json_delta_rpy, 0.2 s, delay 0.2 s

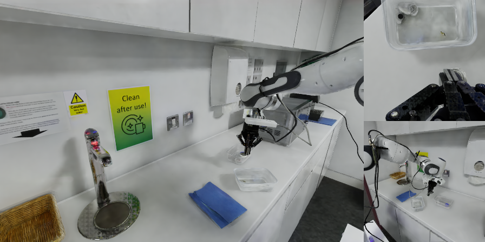R 558 -86 112, -14 28 -95, 65 75 12, 3. Camera 141 643 539, 75 -58 -32, -61 -79 0

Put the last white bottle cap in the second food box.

{"arm": {"position": {"x": 18.3, "y": -20.3, "z": 1.6}, "rotation": {"roll": -1.5, "pitch": -1.1, "yaw": -0.2}, "grip": 0.00}}
